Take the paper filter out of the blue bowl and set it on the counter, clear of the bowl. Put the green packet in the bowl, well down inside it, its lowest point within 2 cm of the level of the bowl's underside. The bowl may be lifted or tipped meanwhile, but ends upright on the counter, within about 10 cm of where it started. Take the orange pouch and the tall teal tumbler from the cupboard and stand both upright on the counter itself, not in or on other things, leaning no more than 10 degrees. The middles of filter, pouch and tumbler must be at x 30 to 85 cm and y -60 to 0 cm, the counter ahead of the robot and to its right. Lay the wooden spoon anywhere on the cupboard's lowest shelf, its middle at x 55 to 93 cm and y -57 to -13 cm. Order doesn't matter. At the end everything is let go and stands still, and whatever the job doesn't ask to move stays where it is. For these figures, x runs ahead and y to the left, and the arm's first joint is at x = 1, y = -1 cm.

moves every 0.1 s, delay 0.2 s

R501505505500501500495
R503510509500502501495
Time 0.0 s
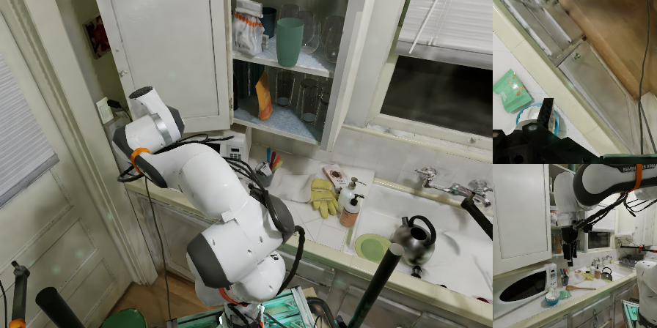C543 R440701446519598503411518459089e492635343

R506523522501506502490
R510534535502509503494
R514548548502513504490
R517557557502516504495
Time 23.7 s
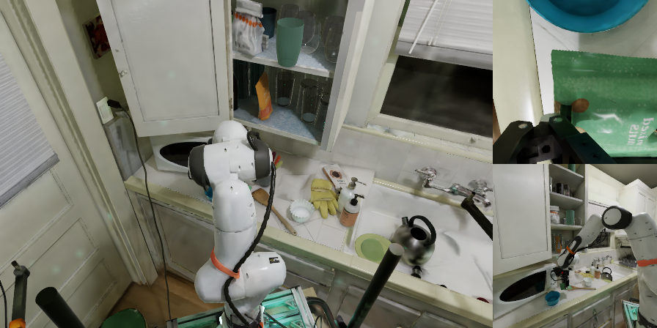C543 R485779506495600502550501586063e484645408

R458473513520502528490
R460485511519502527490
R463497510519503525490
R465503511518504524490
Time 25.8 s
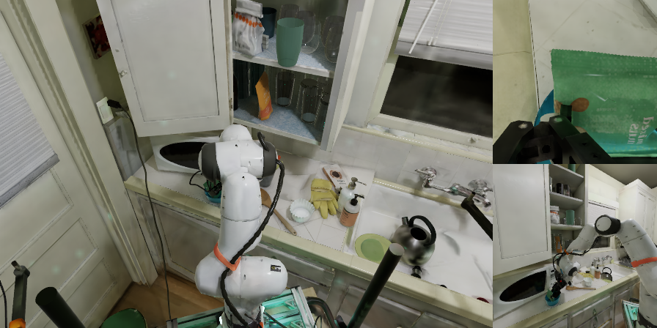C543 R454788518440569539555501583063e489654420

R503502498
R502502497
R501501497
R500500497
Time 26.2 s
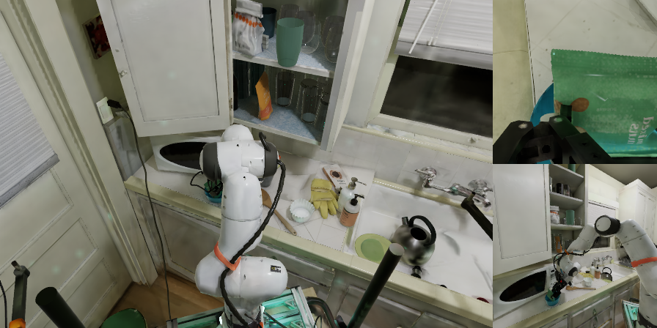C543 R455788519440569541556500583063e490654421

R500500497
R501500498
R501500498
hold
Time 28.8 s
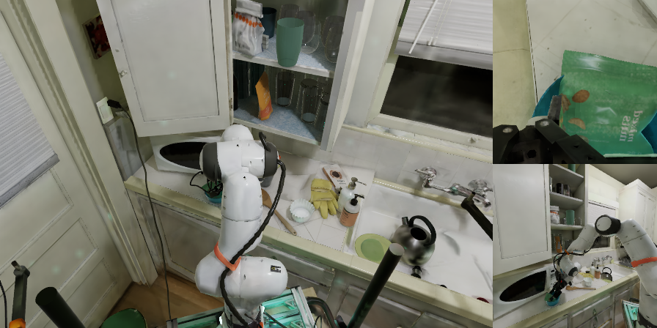C543 R455788518440569540556500583077e490653419

R518450487501497496500
R522439483502494492500
R524433480504487484500
R525431478505482477500
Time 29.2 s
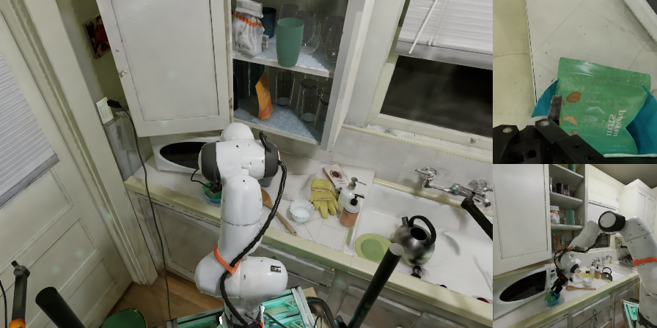C543 R459777517442571540554497584077e490647411

R526433478506477469500
R525436478507474465500
R526438478508472462500
R527439478509472461500
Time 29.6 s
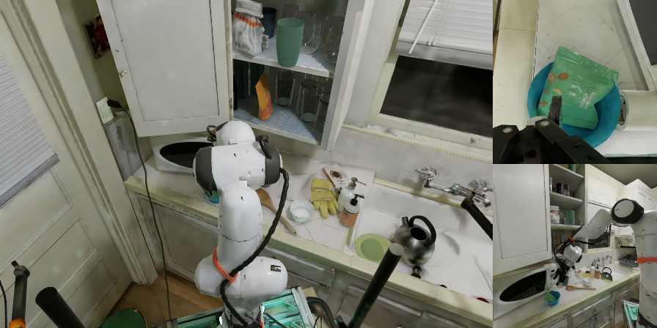C543 R467756513457584533531480593077e489638395

R530439479509471459500
R531439480509470459500
R531437482507469458500
R531434485506469457500
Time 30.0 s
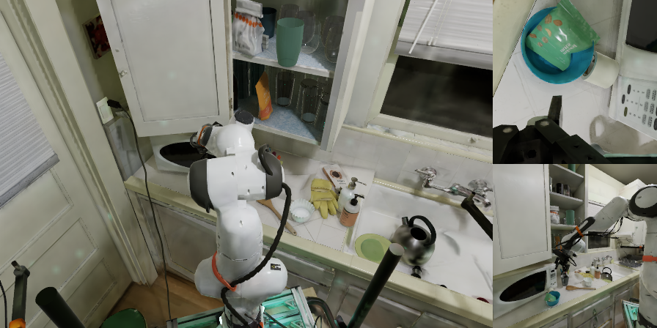C543 R475736510485593534490464593077e488634378

R531430492506469456495
R533426499506469456495
R533423505506469455495
R535421509505468454500
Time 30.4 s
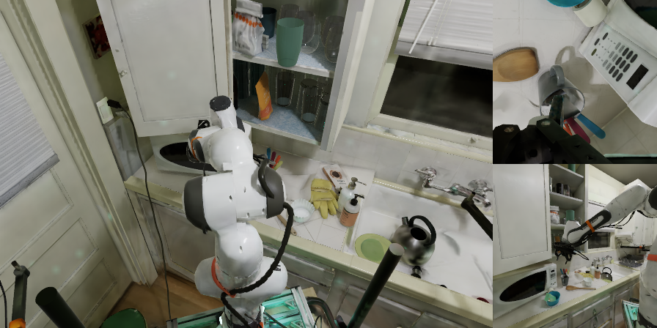C543 R480717508510590543452467581074e488632366

R535425514504471455500
R535429519503473458500
R536440531501479466500
R536450543500483473500
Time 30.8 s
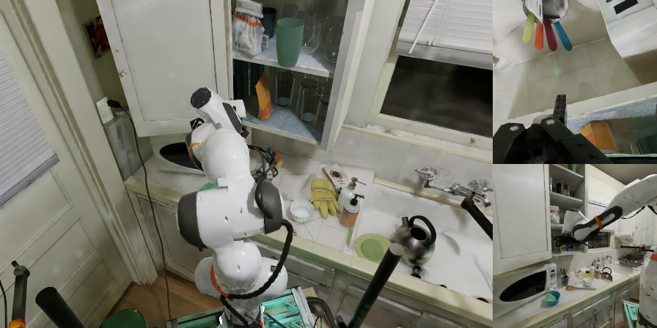C543 R488693511532575558420488559071e486633357

R534464554499489482500
R532477562498493489500
R527489558497496494500
R522495551496497496500
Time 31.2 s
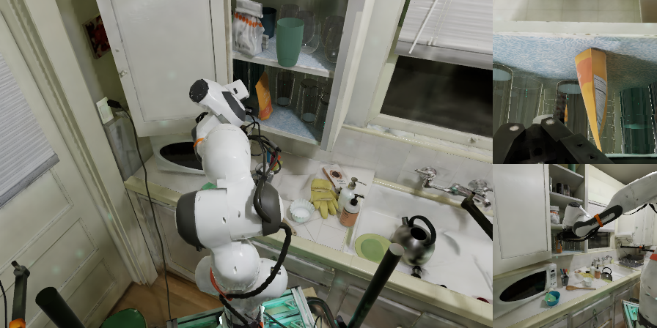C543 R496677518539564566412506547071e486633358

R516499538496498496500
R512500526497498497500
R510501517497498497500
R510501512497498497500
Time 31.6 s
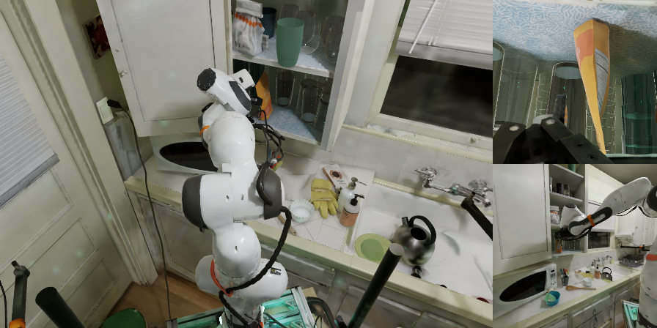C543 R500674529539563567411508545071e487632368

R510502510497499496500
R510503510497499497500
R509503509497499497500
R506503507497499498500
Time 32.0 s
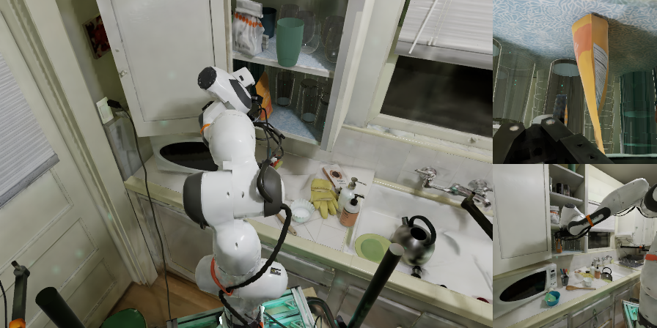C543 R500674530540563567411509544071e488632370

R503502504
hold
R499500498
R498499496
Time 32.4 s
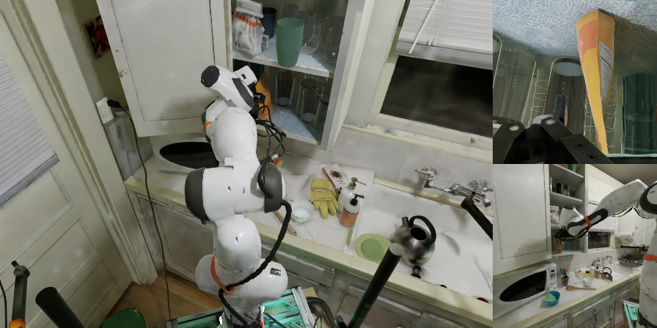C543 R502675533540564566410512543071e488633372

R498500496
R497500496
R497500497
R498500497
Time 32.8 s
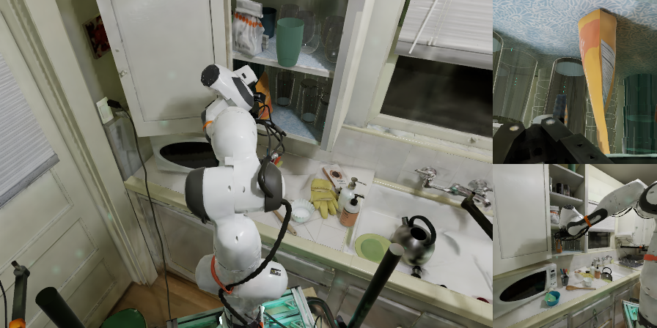C543 R503675533540564566411512543071e488633373

R498500497
R499500497
R499500497
R500501498
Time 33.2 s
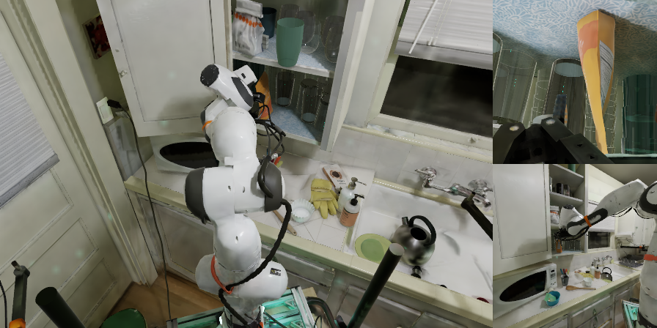C543 R502675533540564565411512543071e488633373

R500501498
R500502499
R500502499
R500502499
R500502499
hold
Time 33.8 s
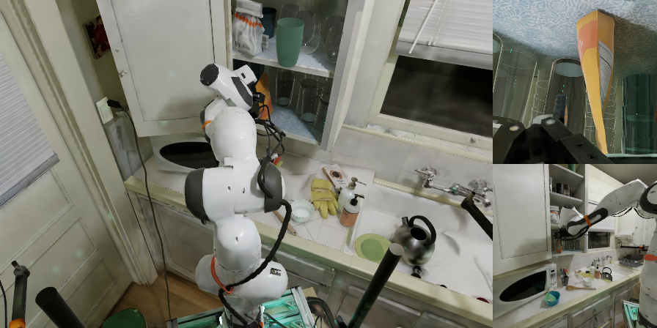C543 R502675532540564565411512544071e488633372

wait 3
R503499506
R505499511
R511500524501498500481
R516500538501497500481
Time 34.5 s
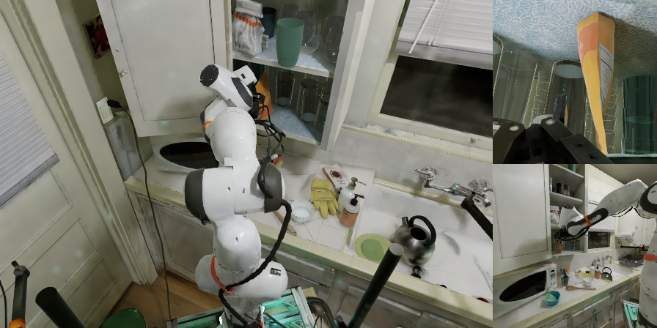C543 R502675532540564565411512543071e488633373

R518499548501497500484
R518499555501497501493
R514499549
R510498542
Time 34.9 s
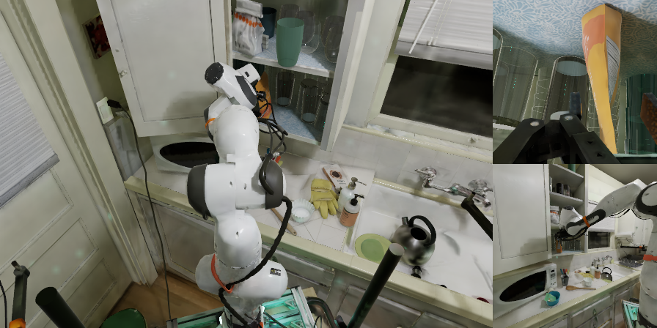C543 R506675537540565565410513542052e489633376

R506498531
R504497523
R503496517502499500460
R503496515502499500460
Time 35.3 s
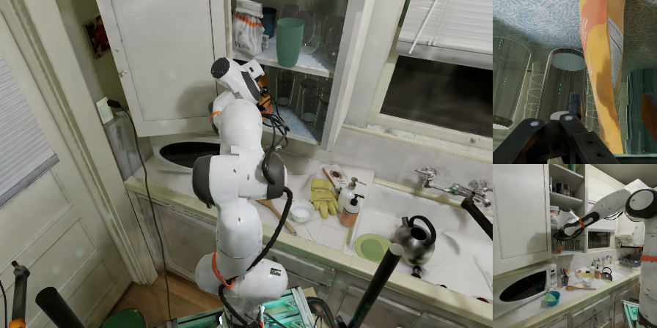C543 R508676545539565565410512541052e490635384

R503497514502499500460
R503498513502499500460
R502499512502499500469
R502500509501499500478
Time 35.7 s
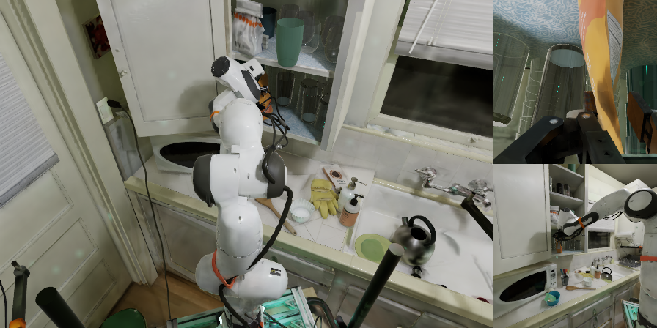C543 R508675546539565566410512541023e491635386

R501500506501500500488
R500500502500500500492
R499499500500500500493
R499499499500500500494
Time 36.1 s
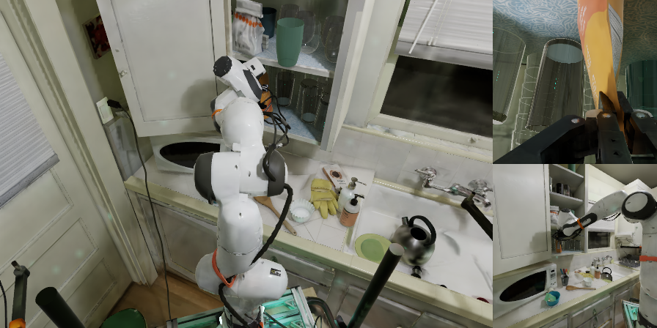C543 R509675549538564567409511541007e491635388

R499499498500500500494
R499499498
R499499498
R499499498
R499499498
R499499498
R499499498
R500499498
R500499498
R501499498
R501499498
R501497498
R501495498
R499491494
R497488489
R492487475
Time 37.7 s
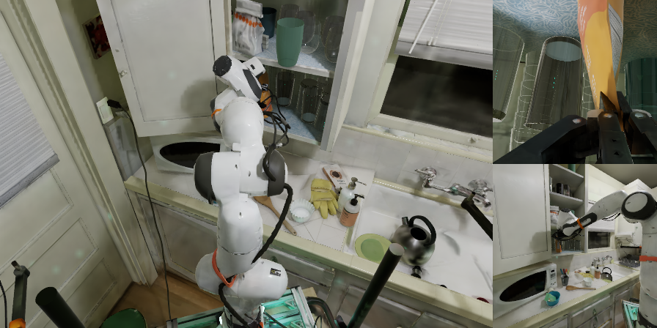C543 R509674549538564567409511541006e491635387

R487489461
R482495442
R477500427
R475504417
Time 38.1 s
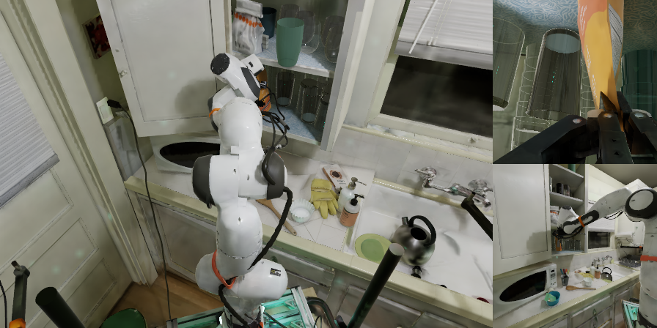C543 R506669543537563569409511540006e489634380

R474506411
R477507415499503501495
R480508420499503501495
R487508437499503501495
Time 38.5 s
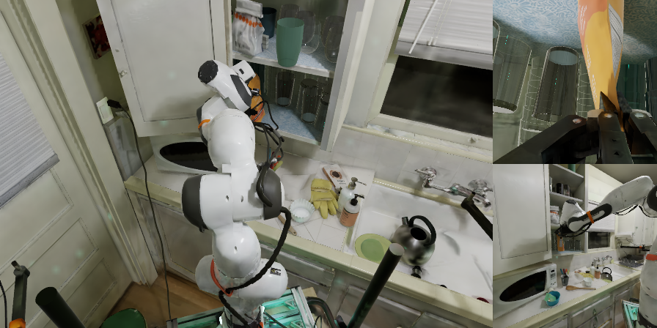C543 R498668526537563568408512538006e487633365

R492508452499503502495
R497508470500503502495
R500507482500503502495
R500507490499503502495
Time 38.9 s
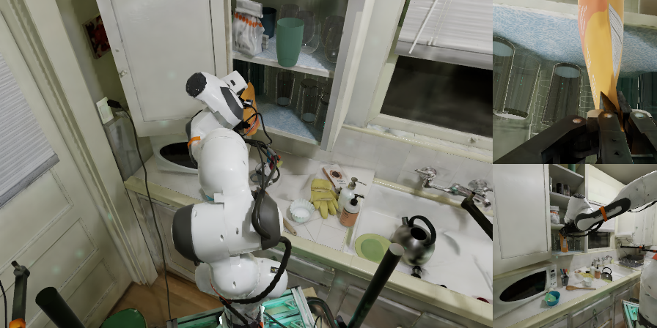C543 R493668510538563568409513538006e485634349

R500505495499503502495
R500504496500503503495
R500503497500503503495
R499503497
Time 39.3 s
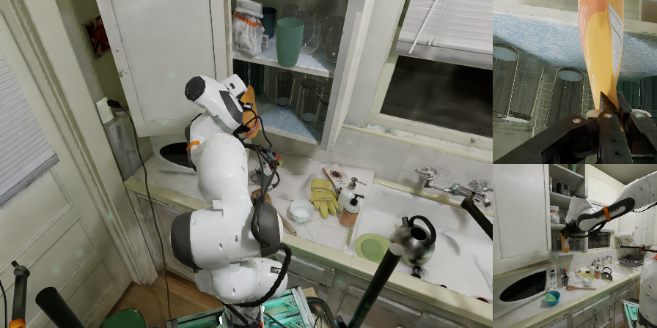C543 R493669507538563568409513539006e485635346

R499502497
R500501498
hold
hold
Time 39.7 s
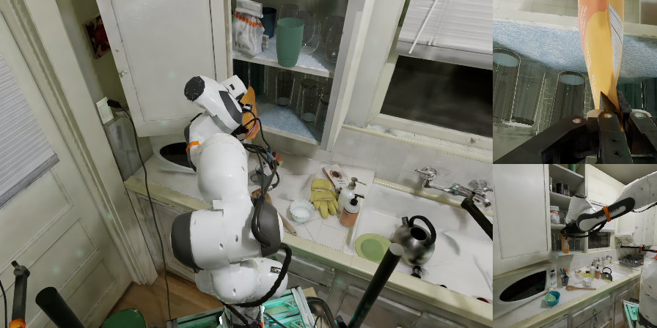C543 R493670506538564567409511541006e485635346

hold
hold
hold
hold
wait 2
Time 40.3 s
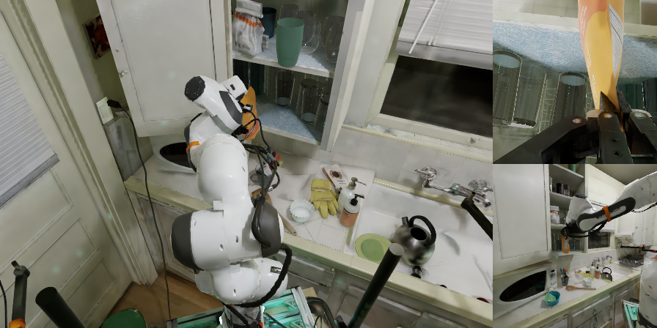C543 R493670506538564567410511541006e485635345

R498507500
R497514499
R493533498500502499495
R489549497501503499495
R485567496502504499495
R484580497502504498495
R484588497502505498495
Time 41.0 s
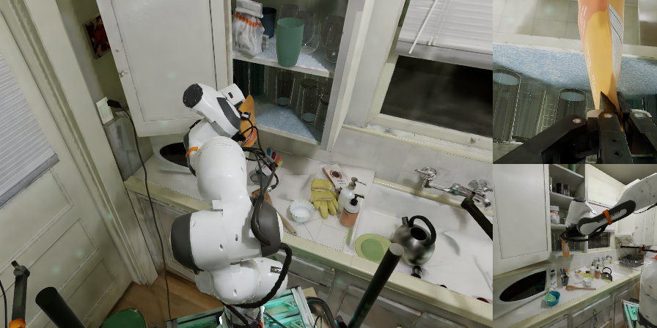C543 R491680504539566564411511543006e484635346

R484591498502505499495
R484591499502505499495
R484590501502505500495
R485590504502504500495
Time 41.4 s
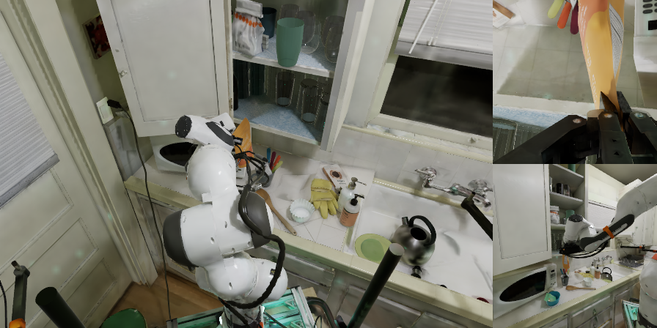C543 R485709501545565561414513550006e480634351

R484591507502503501495
R486590509501502502495
R488590511500502503495
R492581512500502503495
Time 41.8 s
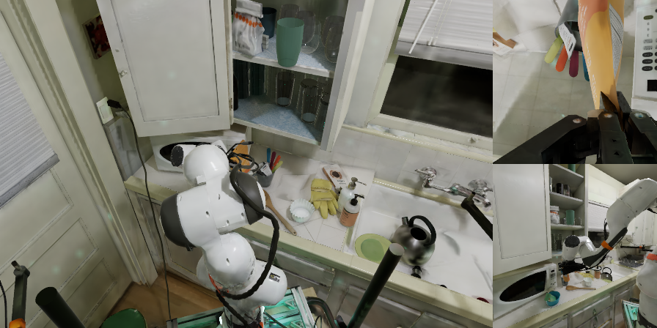C543 R481735499549563560417514554006e478634365

R492572514501501503495
R492555516501500503495
R492542516
R493527515
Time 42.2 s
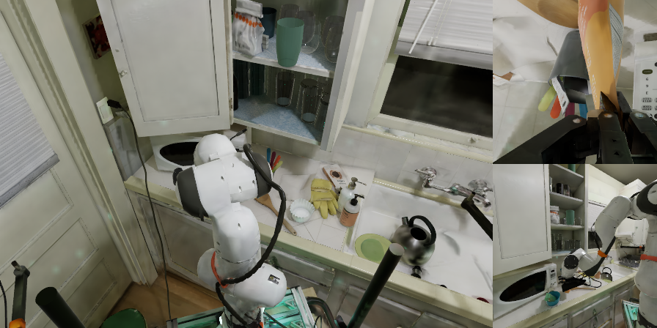C543 R481758498550564559418514556006e483635382

R493516514
R493507512
R494503511
R494500510
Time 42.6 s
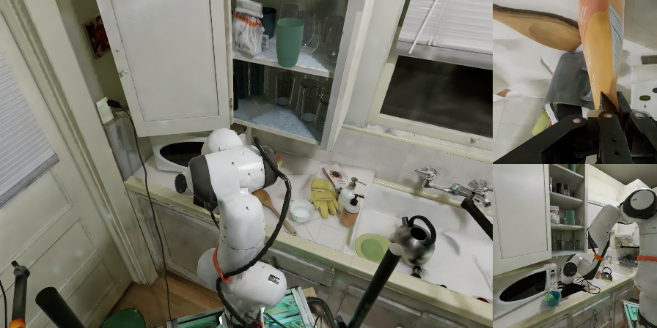C543 R481765499550565558418513556006e487637391

R495500509
R495500508
R495500508
R496501506
